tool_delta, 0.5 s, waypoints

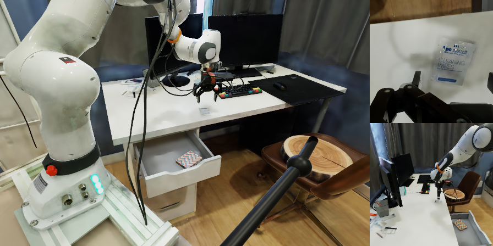R 113 467 980, -1 100 0, -96 -1 -27, 88. Camera 523, 0 52 86, 100 0 0

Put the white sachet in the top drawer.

R500495507500501499501
